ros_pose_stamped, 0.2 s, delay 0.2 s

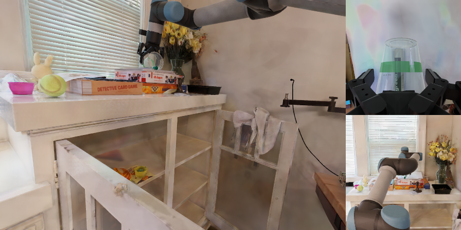R 896 -308 149, 22 -11 -97, -44 -90 0, 85. Camera 384 488 63, 40 -90 -19, -91 -42 6
pose: {position: {x: 0.8964, y: -0.3083, z: 0.1488}, orientation: {x: 0.966, y: -0.227, z: 0.123, w: 0.029}}
gripper: {position: 0.0849}

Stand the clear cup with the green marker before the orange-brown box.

pose: {position: {x: 0.8965, y: -0.3080, z: 0.1482}, orientation: {x: 0.966, y: -0.227, z: 0.123, w: 0.029}}
gripper: {position: 0.0740}
